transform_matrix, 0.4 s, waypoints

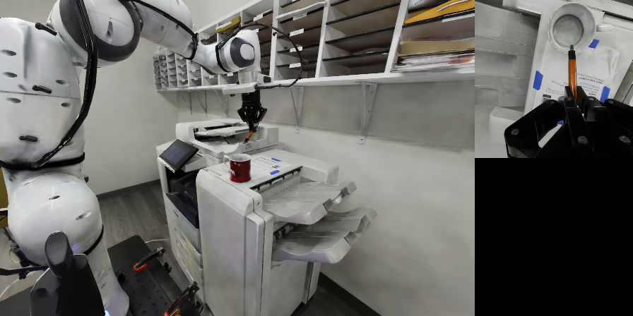R 617 -5 192, 4 -7 -100, -8 99 -7, 12. Camera 5 -466 329, 70 63 -33, 67 -75 0
matrix: -0.996 -0.077 0.041 0.617 -0.079 0.995 -0.067 -0.005 -0.035 -0.070 -0.997 0.192; gripper: 0.012

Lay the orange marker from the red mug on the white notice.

matrix: -0.969 -0.209 -0.134 0.667 -0.187 0.969 -0.160 0.000 0.163 -0.130 -0.978 0.152; gripper: 0.000
